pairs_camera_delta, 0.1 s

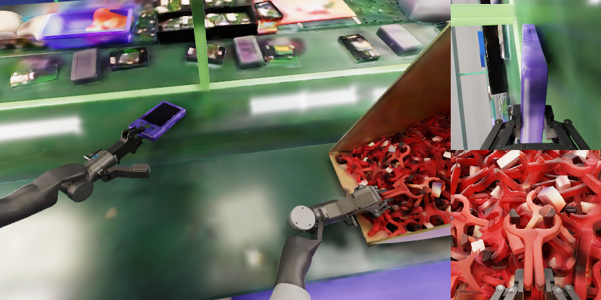R 440 127 616, 97 -22 12, 25 83 -50, 19. L -285 -60 767, 45 -59 67, -12 70 70, 22. Camera 688, 0 -52 -86

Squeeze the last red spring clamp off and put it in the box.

R: position x=-1 y=+2 z=+2 rotation rx=-0.1 ry=-0.3 rz=+0.2 grip=-19 | L: position x=+0 y=+0 z=+0 grip=-22
